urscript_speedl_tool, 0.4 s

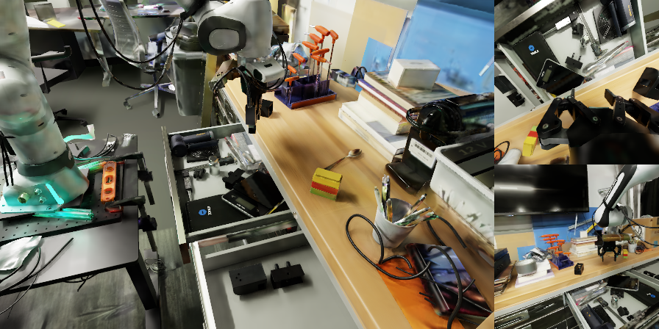R 23 451 754, 2 100 3, 18 -3 98, 71. Camera 859, 0 63 78, 100 0 0

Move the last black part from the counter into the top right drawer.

speedl(in_tool([0.034, 0.264, 0.006, 0.00, -0.01, 0.34]), a=5)
rq_move(43)
